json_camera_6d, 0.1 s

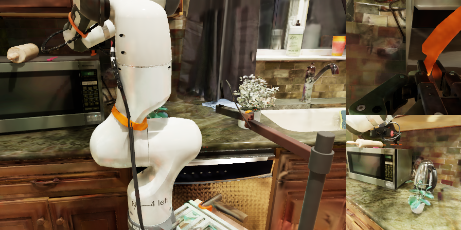R -357 -294 1141, -21 32 92, -97 8 -25, 16. Camera 435, 0 -95 -32
{"arm": {"position": [-0.357, -0.294, 1.141], "rotation": [0.155, 0.945, -0.288, -0.965, 0.082, -0.248], "gripper": 0.016}}

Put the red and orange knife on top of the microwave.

{"arm": {"position": [-0.394, -0.292, 1.150], "rotation": [0.110, 0.936, -0.334, -0.984, 0.055, -0.168], "gripper": 0.000}}
